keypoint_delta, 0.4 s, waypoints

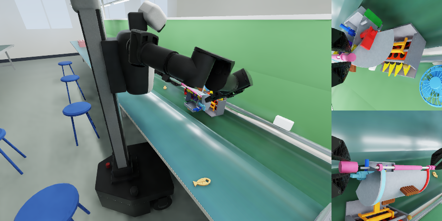R 270 451 873, -31 70 65, 90 0 43, 19. L 125 444 1162, 86 34 -38, 44 -88 19, 15. Camera 647, 0 51 86, 100 0 0

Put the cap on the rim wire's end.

R500500500512500506488500495 L501501495498504498502496500
